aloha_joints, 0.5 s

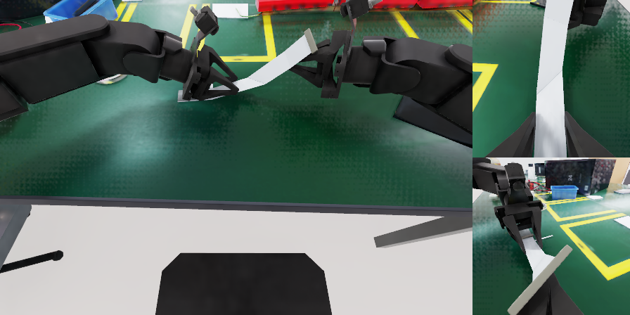R joints -50 47 59 -101 -67 25 17, 559 -73 72, 33 92 -22, 94 -34 -1, 0. L joints 68 -40 -82 89 69 -37 -20, 557 36 28, 7 -88 -47, -100 -8 0, 31. Torso joints 140. Base. Camera 220 27 321, 50 0 -87, 0 -100 0
[1.187, -0.707, -1.423, 1.558, 1.198, -0.638, -0.352, 0.31, -0.875, 0.825, 1.036, -1.756, -1.168, 0.431, 0.302, 0.00, 0.140, 0.000, 0.000, 0.000]

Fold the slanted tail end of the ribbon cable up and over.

[1.195, -0.701, -1.426, 1.560, 1.214, -0.633, -0.386, 0.27, -0.886, 0.810, 1.034, -1.818, -1.183, 0.373, 0.343, 0.00, 0.140, 0.000, 0.000, 0.000]
